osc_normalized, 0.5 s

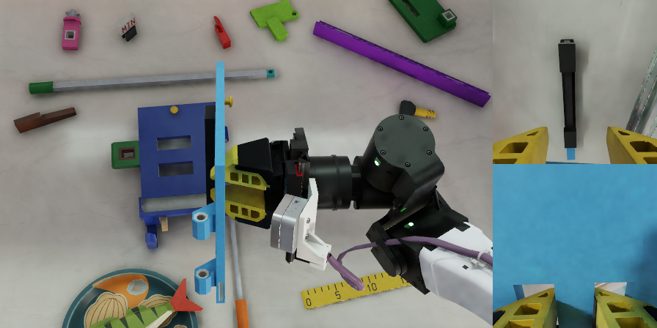R 246 -2 260, 0 100 -1, 50 1 86, 21. L 171 399 102, -3 -1 -100, -99 -13 3, 40. Camera 3 2 859, 40 -5 -91, -3 -100 4

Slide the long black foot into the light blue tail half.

[0.000, 0.000, 0.000, 0.000, 0.000, 0.000, 1.00, 0.001, -0.001, -0.092, -0.004, -0.008, -0.011, 0.13]
